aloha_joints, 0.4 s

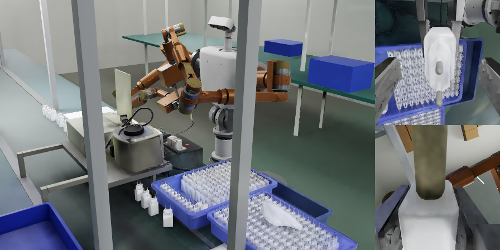R joints 141 -72 -135 -119 67 28 -161, 240 58 377, 0 100 0, -94 1 35, 23. L joints -8 90 -41 -90 -116 110 -25, 266 59 448, -34 -3 -94, -94 0 34, 47. Camera 1241 1540 933, -53 -78 -34, -83 56 0
[-0.142, 1.565, -0.715, -1.572, -2.018, 1.921, -0.437, 0.57, 2.462, -1.261, -2.359, -2.075, 1.161, 0.495, -2.814, 0.27]

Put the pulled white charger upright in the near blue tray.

[-0.085, 1.572, -0.684, -1.636, -1.977, 1.882, -0.456, 0.49, 2.462, -1.261, -2.359, -2.075, 1.161, 0.495, -2.814, 0.19]
